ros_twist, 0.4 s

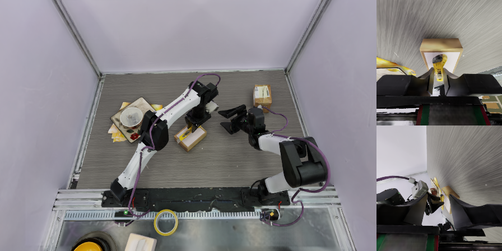R 349 -143 104, 76 50 -42, -36 -22 -91, 63. L 317 4 71, -2 3 -100, -75 -67 0, 24. Camera -178 -1 944, 50 3 -86, -1 -100 -3

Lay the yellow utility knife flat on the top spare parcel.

right_twist: {linear: {x: 0.000, y: 0.000, z: 0.000}, angular: {x: 0.00, y: 0.00, z: 0.00}}
right_gripper: {position: 0.064}
left_twist: {linear: {x: -0.015, y: 0.009, z: -0.036}, angular: {x: 0.03, y: 0.03, z: -0.01}}
left_gripper: {position: 0.000}
